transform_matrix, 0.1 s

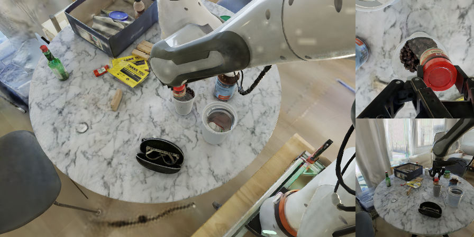R 512 -16 174, 0 -2 -100, 40 91 -1, 45. Camera 163 288 844, 34 -29 -89, -65 -76 0
matrix: -0.915 0.403 0.004 0.512 0.403 0.915 -0.016 -0.016 -0.010 -0.013 -1.000 0.174; gripper: 0.045

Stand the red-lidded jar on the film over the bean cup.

matrix: -0.904 0.427 -0.005 0.505 0.427 0.904 0.003 -0.011 0.006 0.000 -1.000 0.164; gripper: 0.005
